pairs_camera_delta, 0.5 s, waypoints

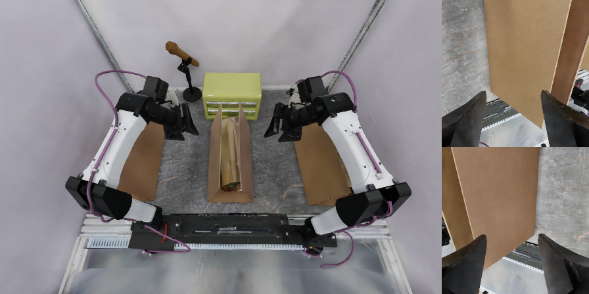R 193 -42 711, -41 13 91, 89 26 36, 60. L -119 -48 724, 47 13 87, 87 -26 -42, 60. Camera 853, -3 -49 -87

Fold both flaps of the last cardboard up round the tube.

R: position x=+6 y=-1 z=-15 rotation rx=+1.8 ry=-1.0 rz=-0.7 grip=+1 | L: position x=-6 y=-1 z=-13 rotation rx=+2.0 ry=+1.4 rz=+0.9 grip=+1
